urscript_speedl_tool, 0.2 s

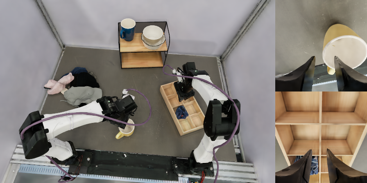R 273 845 420, -6 98 20, 94 0 33, 31. L -74 804 259, 11 96 27, 91 1 -40, 39. Camera 921, 2 88 48, 100 -2 0

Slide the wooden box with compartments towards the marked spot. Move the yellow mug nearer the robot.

speedl(in_tool([-0.005, 0.001, 0.031, 0.00, 0.02, 0.00]), a=5) # right
rq_move(167) # right
speedl(in_tool([-0.010, 0.001, 0.031, 0.00, 0.00, 0.00]), a=5) # left
rq_move(145) # left
